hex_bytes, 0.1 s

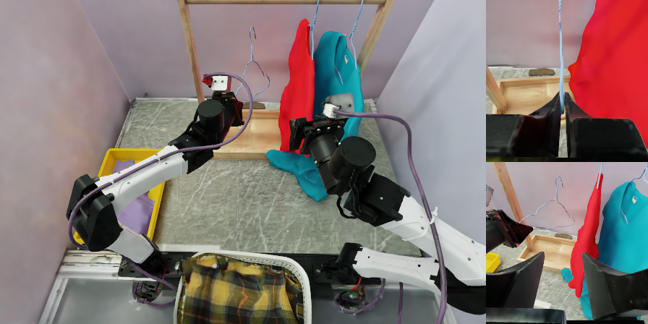R 137 459 426, -20 -7 98, 98 0 20, 60. L -24 554 584, 30 5 95, 93 -24 -28, 3. Camera 884, -2 83 56, 100 2 0

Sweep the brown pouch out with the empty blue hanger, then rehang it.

8008008008008008004957DC82188E8477997E4FFF
